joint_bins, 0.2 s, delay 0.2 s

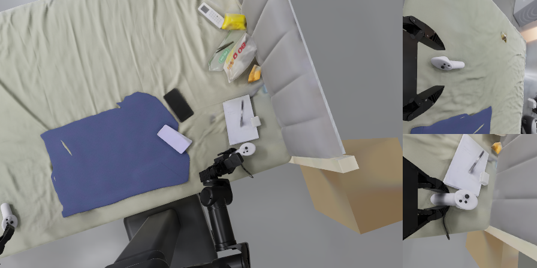R joints 21 -14 -5 -92 -65 -1 -61, 242 -501 23, 14 -62 -77, -98 -20 -1, 35. L joints 38 39 32 -92 36 32 -18, 272 612 94, 61 9 -79, 14 -99 0, 94. Camera 331 -357 1195, 5 -1 -100, -32 -95 0

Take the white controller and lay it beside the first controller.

135 126 125 113 126 132 121 0 139 131 133 104 131 138 126 255
